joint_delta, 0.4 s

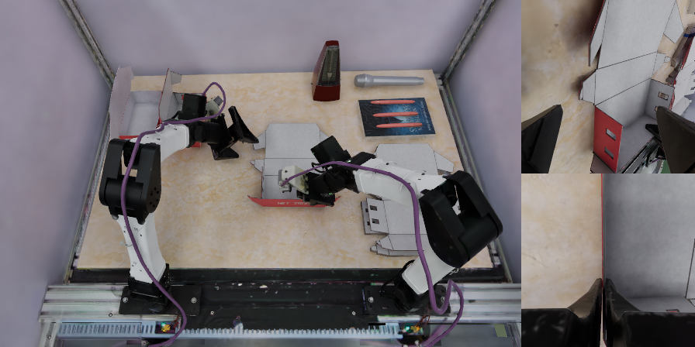R joints 34 92 54 -28 -21 -51, 256 -85 51, 7 52 -85, 100 -3 7, 2. L joints -11 114 74 -13 37 -36, 422 103 80, 35 -68 -64, 6 -67 74, 89. Camera -165 19 969, 49 3 -87, 0 -100 -4

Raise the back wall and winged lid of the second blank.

R498509503473464492498 L512546509567568495501
